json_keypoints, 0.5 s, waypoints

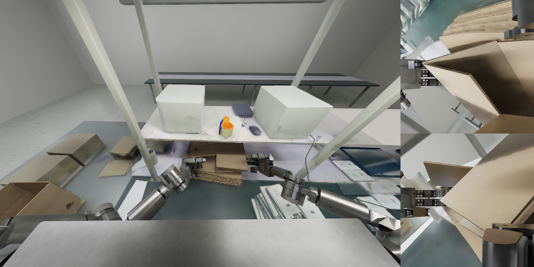R 510 -319 218, 26 97 2, -26 5 96, 123, tips -60 -29 152, -105 -173 145, -78 -189 142, -6 -90 64. L 487 -15 210, 28 -95 11, 34 0 -94, 126, tips -62 47 147, -94 191 126, -69 211 123, -11 105 32. Base. Camera 56 1 860, 76 0 -65, -1 -100 0
{"right": {"points": [478.4, -434.6, 214.8, 528.6, -322.1, 148.7, 490.8, -315.4, 286.9], "thumb": [-59.8, -29.4, 151.6], "index": [-105.3, -172.9, 145.2], "middle": [-77.5, -188.6, 142.5], "ring": [-5.5, -90.1, 64.4]}, "left": {"points": [453.3, 99.2, 197.4, 511.8, -15.5, 141.6, 461.7, -15.1, 278.5], "thumb": [-62.0, 47.2, 146.7], "index": [-94.0, 190.6, 126.3], "middle": [-68.7, 211.1, 122.9], "ring": [-11.1, 104.9, 32.4]}, "base": [0.0, 0.0, 0.000]}

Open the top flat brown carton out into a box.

{"right": {"points": [473.8, -424.6, 232.7, 529.1, -312.3, 170.1, 480.4, -305.2, 305.5], "thumb": [-59.7, -30.5, 151.4], "index": [-104.1, -171.3, 145.6], "middle": [-76.7, -187.3, 142.7], "ring": [-5.6, -90.0, 63.8]}, "left": {"points": [453.5, 99.3, 197.5, 511.4, -15.7, 139.9, 461.7, -15.2, 279.5], "thumb": [-61.6, 47.5, 146.6], "index": [-94.6, 191.5, 126.0], "middle": [-68.8, 211.3, 122.9]}}
